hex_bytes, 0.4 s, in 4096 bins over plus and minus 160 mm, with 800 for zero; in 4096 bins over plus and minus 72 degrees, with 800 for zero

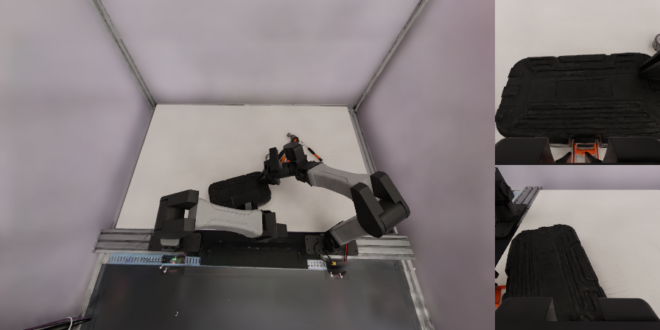R 49 769 362, -90 43 1, 1 1 100, 10. L -17 780 226, -26 63 73, 95 6 29, 16. Camera 843, 0 87 49, 100 0 0

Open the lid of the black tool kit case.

800800800800800800DCC7FF8057FD7FE802804C9D
